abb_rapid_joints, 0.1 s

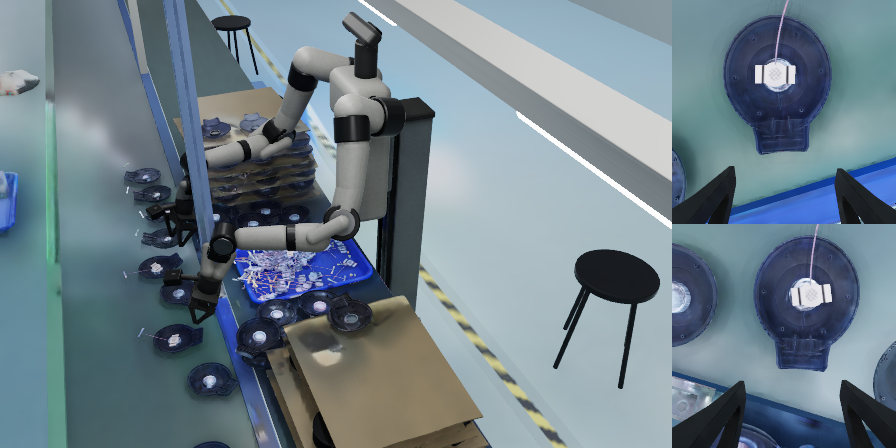R joints -14 15 -17 -90 20 73 -1, 565 -146 91, 33 12 -94, 32 -95 -1, 61. L joints -15 26 -18 -91 28 68 -2, 558 201 90, 34 -11 -93, -31 -95 0, 61. Torso joints 709. Base. Camera 643 1531 1245, -27 -78 -56, -94 33 0
T_ROB_R: MoveAbsJ [-14.3,15.0,-17.4,-90.4,20.3,73.0,-0.8], vmax, fine, tool0;
T_ROB_R: g_MoveTo 60.6;
T_ROB_L: MoveAbsJ [-15.3,25.6,-18.3,-91.5,28.2,68.4,-1.8], vmax, fine, tool0;
T_ROB_L: g_MoveTo 61.2;
Set_torso [708.7];
Set_base [0.0,0.0,0.0];

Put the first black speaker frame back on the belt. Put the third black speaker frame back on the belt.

T_ROB_R: MoveAbsJ [-14.1,15.3,-17.3,-90.4,20.5,73.3,-0.5], vmax, fine, tool0;
T_ROB_R: g_MoveTo 62.1;
T_ROB_L: MoveAbsJ [-15.3,25.6,-18.3,-91.4,28.4,68.6,-1.7], vmax, fine, tool0;
T_ROB_L: g_MoveTo 62.2;
